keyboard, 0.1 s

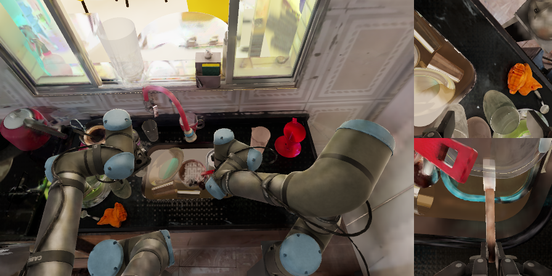R 53 1053 397, 4 94 -35, 99 0 12, 12. L -309 863 401, -12 98 -13, -68 -17 -71, 88. Camera 1179, -2 84 55, 100 2 0

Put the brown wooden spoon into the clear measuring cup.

R> r4 s4 k2 x12
